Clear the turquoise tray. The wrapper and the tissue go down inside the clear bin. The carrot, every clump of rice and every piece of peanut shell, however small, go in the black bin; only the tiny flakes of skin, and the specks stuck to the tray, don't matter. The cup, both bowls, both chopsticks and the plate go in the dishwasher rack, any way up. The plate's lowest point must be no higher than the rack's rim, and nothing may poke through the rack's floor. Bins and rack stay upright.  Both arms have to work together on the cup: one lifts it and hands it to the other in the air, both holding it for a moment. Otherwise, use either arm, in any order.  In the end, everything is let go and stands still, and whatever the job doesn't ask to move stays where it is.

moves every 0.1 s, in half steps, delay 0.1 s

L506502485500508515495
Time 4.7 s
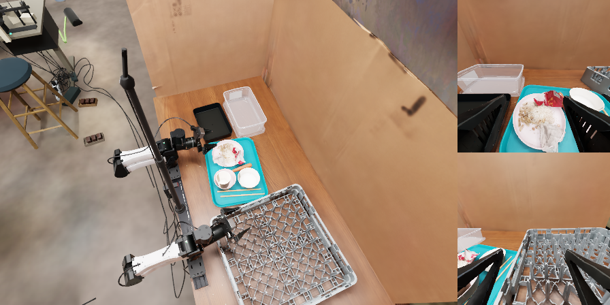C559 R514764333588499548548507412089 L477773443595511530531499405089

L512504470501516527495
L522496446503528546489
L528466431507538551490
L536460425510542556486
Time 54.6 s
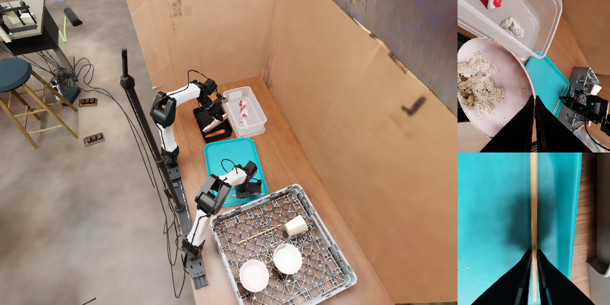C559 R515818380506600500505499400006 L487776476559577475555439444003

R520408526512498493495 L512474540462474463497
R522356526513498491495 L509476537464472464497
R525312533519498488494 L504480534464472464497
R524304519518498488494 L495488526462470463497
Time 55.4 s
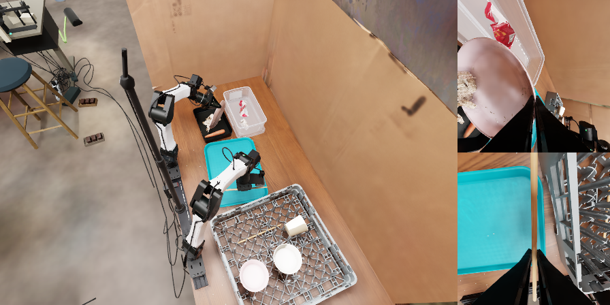C559 R517788375504600496509496400006 L484770496589546492542414471003

R549450343509466498494 L468492498455466457497
R544460346507460498494 L465504491448468460497
R541462349507456498494 L463514491444470461497
R537476363509456498494 L471522486444476469497
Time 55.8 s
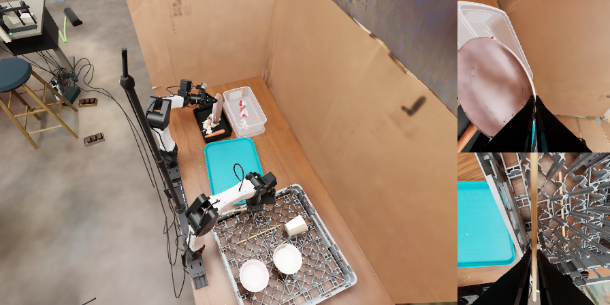C559 R526783347504600498518497402006 L479765502597521512524406476003

R534488375509456496494 L475528485442482475497
R518510422509464496495 L486530482453490484497
R508524467508472494494 L492532483461496492497
R500518498507480496495 L498534485469500498497
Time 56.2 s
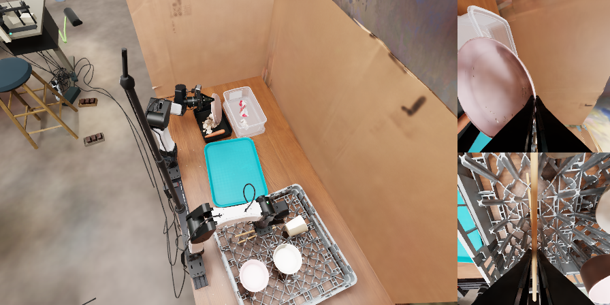C559 R532787327502600498532497405006 L475764502597510520512401490003

R500506506509490496495 L499530487480500499497
R504492507510494494494 L499530487484502500497
R502488507507498496494 L499530487485502500497
R502484507507498496495 L499526489487502501497
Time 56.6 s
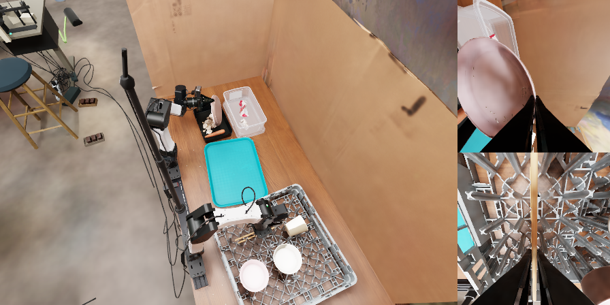C559 R531791326502600499538498407006 L475765501597510520511401497003

R505482505507500496494 L500520494490502499497
R505482505507500496495 L499512496
R505482505508500494494 L501506496
R505482505507500496494
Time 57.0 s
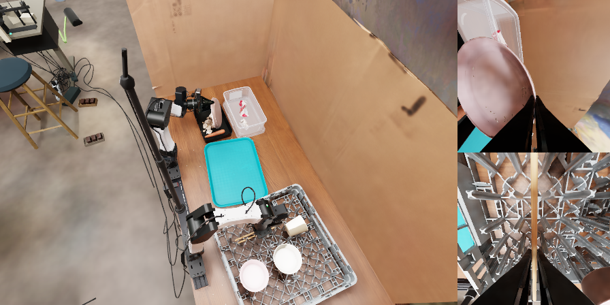C559 R531791327502600499538499408006 L475768501597512520511401502003

R505484503505500495494
R506486501503502495494
R506490501
R504492499
